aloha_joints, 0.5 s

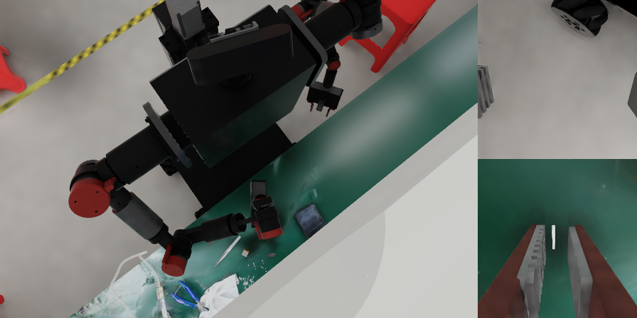R joints 142 -95 -145 -91 46 120 17, 285 -85 17, 0 0 -100, 81 -59 0, 12. L joints -44 -80 84 -72 110 -21 -60, 106 442 -321, 30 -17 -94, -84 -52 -17, 70. Torso joints 532. Base. Head -18 52. Camera 275 -150 1104, -14 10 -98, 58 81 0
[-0.767, -1.403, 1.473, -1.262, 1.927, -0.359, -1.042, 1.00, 2.485, -1.654, -2.532, -1.582, 0.803, 2.100, 0.296, 0.17, 0.532, 0.000, 0.000, 0.000, -0.313, 0.907]

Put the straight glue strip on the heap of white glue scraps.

[-0.767, -1.403, 1.473, -1.262, 1.927, -0.359, -1.042, 1.00, 2.478, -1.648, -2.539, -1.575, 0.797, 2.081, 0.290, 0.00, 0.532, 0.000, 0.000, 0.000, -0.313, 0.905]
